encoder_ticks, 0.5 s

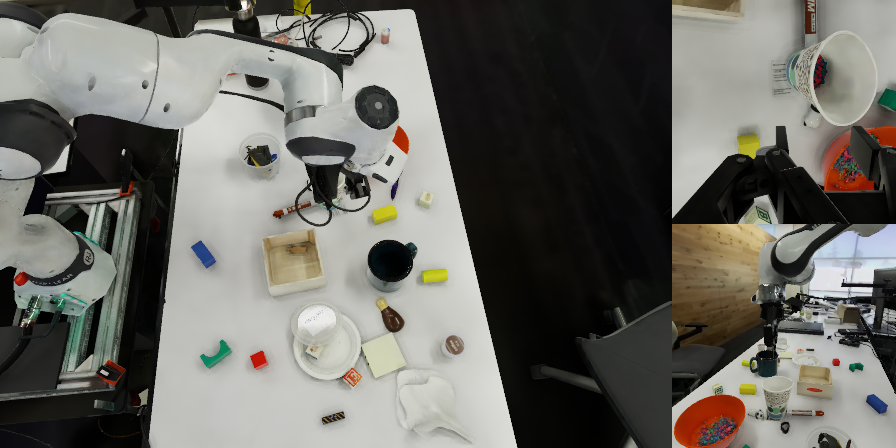R joints -4 26 11 -102 13 123 -12, 627 124 185, -9 25 -96, -21 94 27, 50. Camera 565 -399 999, 3 45 -89, 100 -8 -1
2001,2340,2178,890,2194,3448,1906,50

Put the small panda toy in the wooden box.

2077,2527,2169,1110,2109,3391,1927,50
